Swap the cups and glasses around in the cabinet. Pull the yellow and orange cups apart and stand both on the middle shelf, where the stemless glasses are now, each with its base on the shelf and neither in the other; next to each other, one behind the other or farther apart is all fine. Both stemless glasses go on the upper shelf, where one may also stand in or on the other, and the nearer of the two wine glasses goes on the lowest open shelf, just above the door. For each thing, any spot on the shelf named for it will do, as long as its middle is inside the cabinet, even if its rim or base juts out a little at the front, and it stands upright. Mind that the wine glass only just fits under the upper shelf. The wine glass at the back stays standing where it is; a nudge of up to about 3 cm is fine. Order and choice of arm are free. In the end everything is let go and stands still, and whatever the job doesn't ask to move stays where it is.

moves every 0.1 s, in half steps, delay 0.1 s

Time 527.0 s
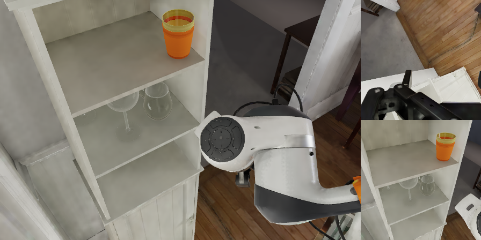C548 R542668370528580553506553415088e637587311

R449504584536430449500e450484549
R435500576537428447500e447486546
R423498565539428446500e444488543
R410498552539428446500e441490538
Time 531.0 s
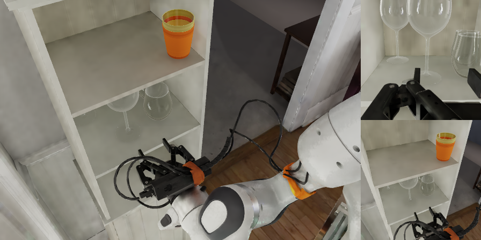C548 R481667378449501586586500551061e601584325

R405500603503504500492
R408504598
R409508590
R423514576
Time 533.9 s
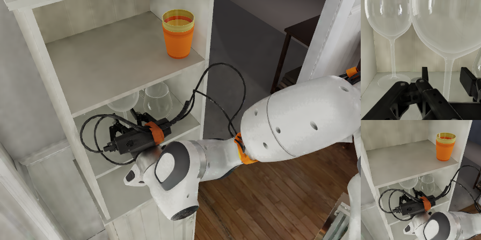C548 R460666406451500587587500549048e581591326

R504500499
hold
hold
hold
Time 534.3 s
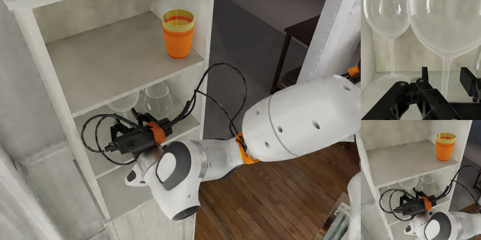C548 R461666406451500587587500549048e581590326

hold
R500500500501500499460
R500500500501500499460
R500500500501500499460
R500500500500500500465
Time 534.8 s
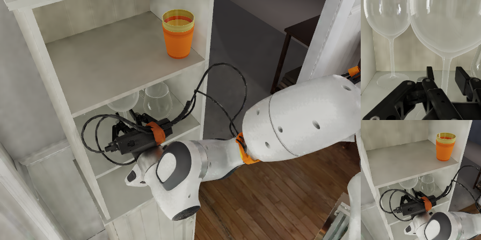C548 R461666406451500587587500549031e581590326

R500500500500500500474
R500500500500500500484
R500500500500500500492
R500500500500500500492
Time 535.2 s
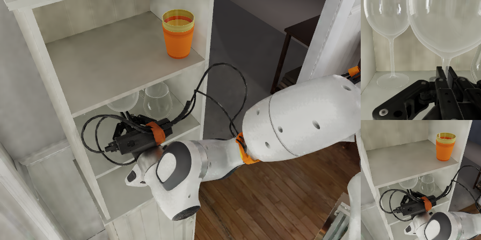C548 R461666406450500587587500550009e582590326

R503496494500500500492
R507494487
R514492474
R521492462
R529492450
R536492443
R539492440
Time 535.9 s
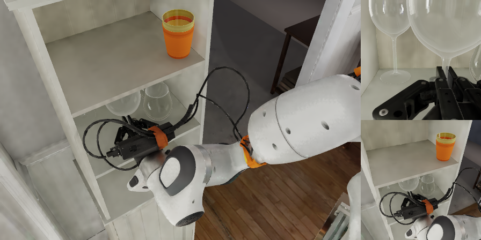C548 R463666401450501587587500550009e584589325

R542492440
R542492440
R543492441
R542492443
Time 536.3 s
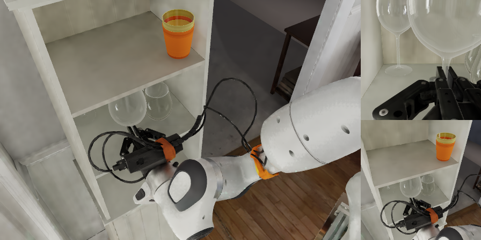C548 R468667392450501587587500550009e589587324

R542492443
R540492441
R540492441
R544492437
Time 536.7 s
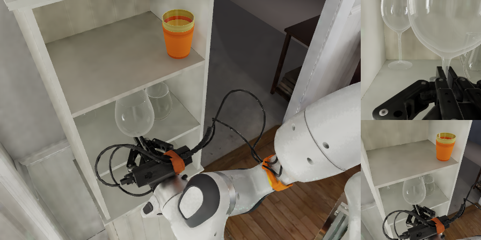C548 R473667383450501587587499550009e594586324

R548494433
R554506430
R557516430
R549546450
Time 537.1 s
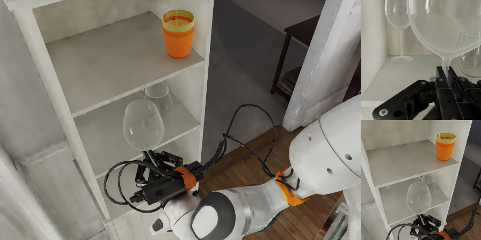C548 R480668373450501587587499550009e598585323

R539568471501498504492
R527602495502496507492
R517632511502496507492
R506650517503494508492
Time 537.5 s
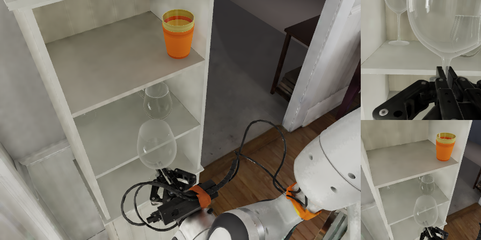C548 R488680368450504586586497550009e596586321

R496660518504492510492
R488660524506492511492
R481658529506492511492
R462634536506494511492
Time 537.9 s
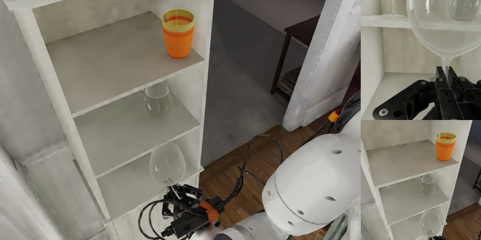C548 R492701370448504586586497552009e580591315

R450614543504494510492
R441588546503496511492
R440570548503496511492
R447554540502496510492
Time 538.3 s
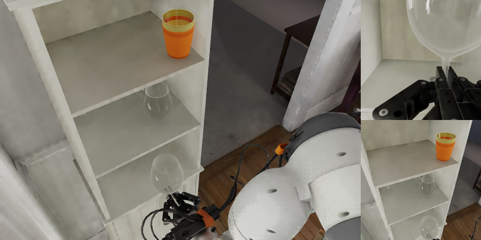C548 R491721375447503585585496553009e561604310

R455546532502496510492
R466530520502496510492
R472518515500496508492
R476508510500496508492
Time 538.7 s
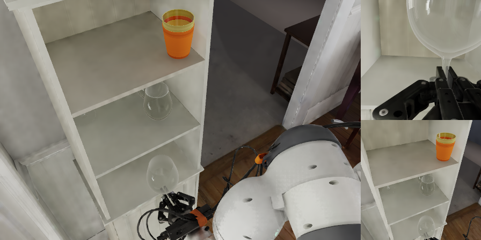C548 R487727378448502585585496552009e555611310

R478502509499496510492
R480500509499496510492
R480500509499496510492
R485500510502496507492
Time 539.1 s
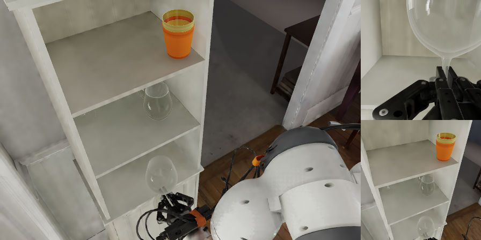C548 R486727379447502585585498553008e554612310

R489500509
R496502504
R497500500
hold
